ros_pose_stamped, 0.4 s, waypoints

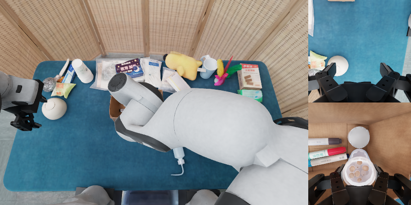R 393 18 98, 0 -29 -96, 5 -96 29, 51. L 321 396 292, -1 1 -100, -100 -6 1, 85. Camera 153 0 855, 37 0 -93, 3 -100 2
right_pose: {position: {x: 0.3927, y: 0.0180, z: 0.0980}, orientation: {x: 0.989, y: 0.025, z: -0.002, w: 0.147}}
right_gripper: {position: 0.0512}
left_pose: {position: {x: 0.3207, y: 0.3962, z: 0.2919}, orientation: {x: 0.728, y: -0.686, z: -0.005, w: 0.001}}
left_gripper: {position: 0.0849}

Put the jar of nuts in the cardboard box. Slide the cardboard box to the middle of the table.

right_pose: {position: {x: 0.3934, y: 0.0186, z: 0.0986}, orientation: {x: 0.989, y: 0.028, z: 0.001, w: 0.148}}
right_gripper: {position: 0.0653}
left_pose: {position: {x: 0.3213, y: 0.3963, z: 0.2914}, orientation: {x: 0.728, y: -0.686, z: -0.003, w: 0.000}}
left_gripper: {position: 0.0850}
